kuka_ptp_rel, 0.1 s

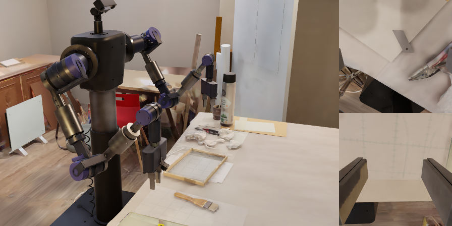R joints 121 -69 -70 -101 11 137 -2, 438 -464 100, 0 -2 -100, -2 -100 2, 47. L joints 52 95 -102 -107 13 142 -38, 414 460 116, 0 -2 -100, 64 -77 2, 90. Camera 943 -1674 876, -32 88 -34, 94 34 0

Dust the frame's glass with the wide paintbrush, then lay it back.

R: PTP_REL {A1 2.25, A2 -1.24, A3 -0.82, A4 4.31, A5 -1.84, A6 -2.09, A7 1.94}
R: GRIP(42.1)
